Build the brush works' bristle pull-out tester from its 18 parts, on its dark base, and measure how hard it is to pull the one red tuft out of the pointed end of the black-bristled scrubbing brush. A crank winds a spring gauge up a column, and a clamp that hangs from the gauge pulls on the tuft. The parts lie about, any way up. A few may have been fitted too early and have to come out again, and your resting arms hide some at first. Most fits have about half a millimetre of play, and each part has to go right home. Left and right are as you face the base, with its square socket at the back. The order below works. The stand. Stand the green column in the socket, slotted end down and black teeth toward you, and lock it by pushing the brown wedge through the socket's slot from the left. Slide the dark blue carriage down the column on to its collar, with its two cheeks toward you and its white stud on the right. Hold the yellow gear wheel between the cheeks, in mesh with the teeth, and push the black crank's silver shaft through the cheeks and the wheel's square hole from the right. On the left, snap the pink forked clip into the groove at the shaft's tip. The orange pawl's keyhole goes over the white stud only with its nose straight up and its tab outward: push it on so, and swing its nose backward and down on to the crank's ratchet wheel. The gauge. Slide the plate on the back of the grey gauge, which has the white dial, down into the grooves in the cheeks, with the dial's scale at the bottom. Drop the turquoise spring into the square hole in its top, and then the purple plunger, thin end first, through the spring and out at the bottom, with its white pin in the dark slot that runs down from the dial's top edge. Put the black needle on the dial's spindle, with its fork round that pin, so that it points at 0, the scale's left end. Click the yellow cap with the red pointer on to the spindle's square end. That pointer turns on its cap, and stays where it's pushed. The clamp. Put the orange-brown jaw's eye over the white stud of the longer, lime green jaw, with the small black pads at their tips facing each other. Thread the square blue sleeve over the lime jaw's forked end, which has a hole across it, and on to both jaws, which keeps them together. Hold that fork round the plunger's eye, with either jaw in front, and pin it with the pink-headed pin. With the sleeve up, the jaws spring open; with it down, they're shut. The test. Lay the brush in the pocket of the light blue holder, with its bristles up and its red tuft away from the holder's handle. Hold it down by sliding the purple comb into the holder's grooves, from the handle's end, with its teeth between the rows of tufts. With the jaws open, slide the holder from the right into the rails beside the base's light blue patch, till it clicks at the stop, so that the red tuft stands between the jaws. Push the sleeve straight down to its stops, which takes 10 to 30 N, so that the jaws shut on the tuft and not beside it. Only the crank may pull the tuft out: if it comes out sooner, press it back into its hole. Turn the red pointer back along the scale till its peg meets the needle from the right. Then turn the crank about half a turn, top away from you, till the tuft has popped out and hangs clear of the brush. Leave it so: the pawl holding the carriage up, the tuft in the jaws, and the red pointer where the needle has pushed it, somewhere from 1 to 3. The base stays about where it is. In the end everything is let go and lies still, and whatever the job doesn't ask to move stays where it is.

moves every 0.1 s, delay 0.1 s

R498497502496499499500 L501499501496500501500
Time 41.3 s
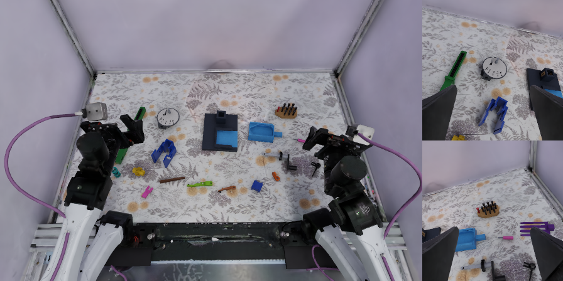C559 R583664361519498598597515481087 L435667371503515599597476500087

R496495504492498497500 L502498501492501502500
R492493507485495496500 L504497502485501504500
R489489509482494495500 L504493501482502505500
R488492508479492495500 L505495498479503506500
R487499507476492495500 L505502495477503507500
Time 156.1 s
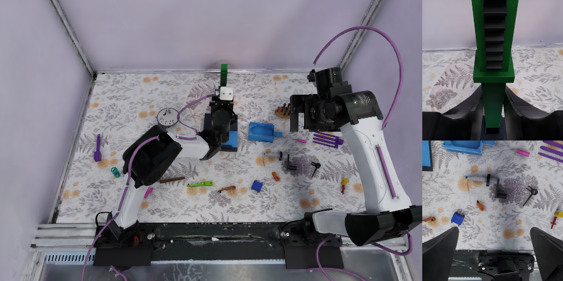C559 R570671369498583555600500503087 L509696420505496600600502495022

L501498501
L501498501
hold
hold
hold
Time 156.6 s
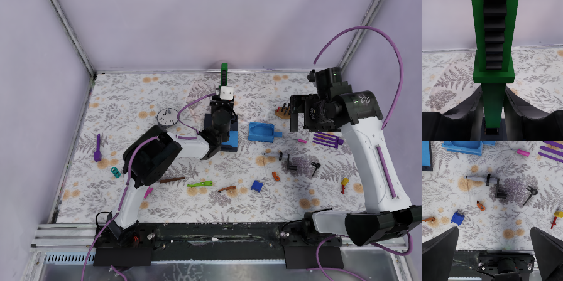C559 R570671369498583555600500503087 L509695420505495600600502495022

hold
L500504501
L499507501
L499507501
L500507501
L500507501
L500507501
L500507501
L500507501
L499507501
L499508501
L499509500
L499509500
L499507500
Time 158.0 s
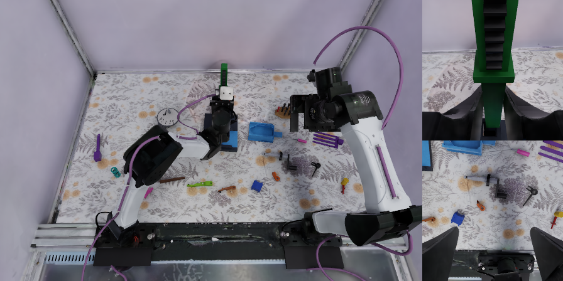C559 R570671369498583555600500503087 L510695421506494600600501494022

L498504500
L498502500
L498502500
L498502500
L498502500
L498502500
L498502500
L499502500
hold
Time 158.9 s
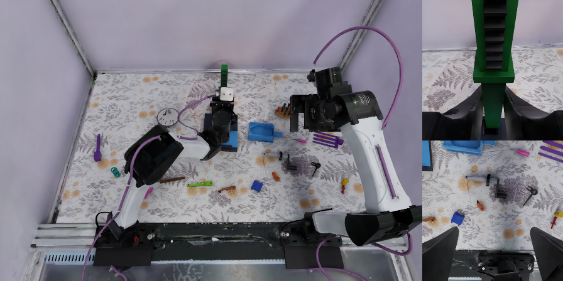C559 R570671369498583555600500503087 L510697421506495600600501494022

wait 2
L498500502
L498501504
L498501503
L499501502
hold
L502501500
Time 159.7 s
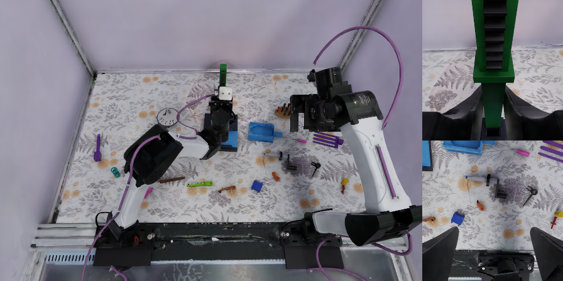C559 R570671369498583555600500503087 L509697421505495600600501495022

L502502500
L502503500
L501505500
L501505500
L501508499
L501510498
L501512497
L500514497
L500517497
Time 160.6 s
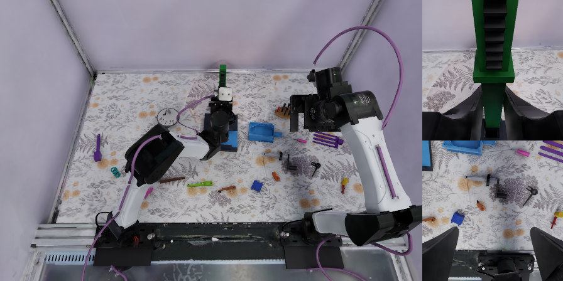C559 R570671369498583555600500503087 L509697421505493600600500495022

L501518497
L501521497497500503490
L501524497497501503490
L501525497496501504490
L501528497496501504490
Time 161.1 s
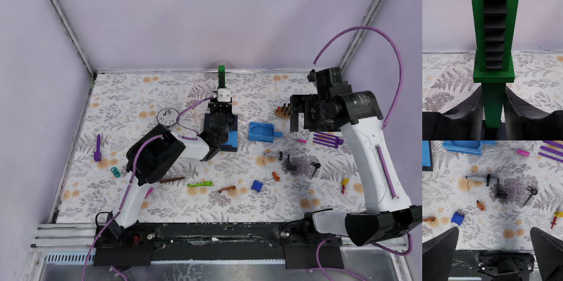C559 R570671369498583555600500503087 L508697421505491599600497495022

L502531497495501505490
L501532497495501506490
L501535497494501506490
L501538497493501507490
L501539497493501508490
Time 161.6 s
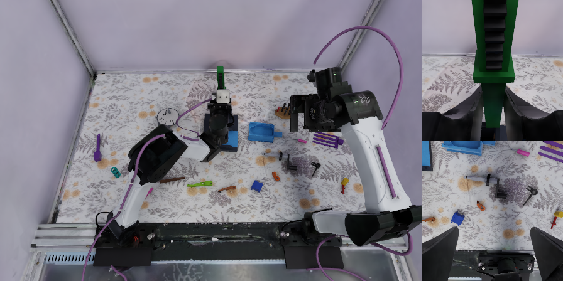C559 R570671369498583555600500503087 L509697421504487599600494495022

L501542497492501509490
L500545497491501509490
L500546497491501510490
L500500500500500500490
hold
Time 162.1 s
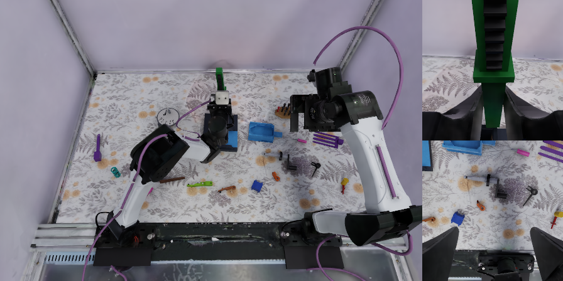C559 R570671369498583555600500503087 L509697422504485599599492495022

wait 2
L500498501502500498490
L499494502505500495490
L499493501503500496490
L500492500500500499490
L500492499497501501490
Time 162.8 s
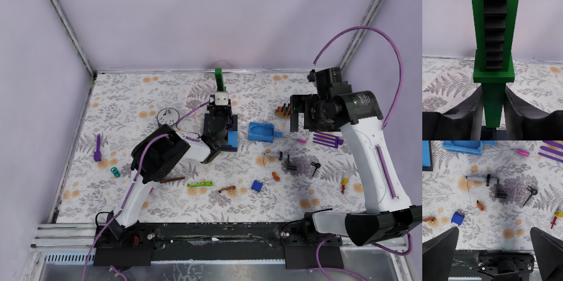C559 R570671369498583555600500503087 L509697422504483598599490494022

L500491498495501503490
L500490497493501505490
L500490496492501507490
L500489496492500507490
L500488496492500506490
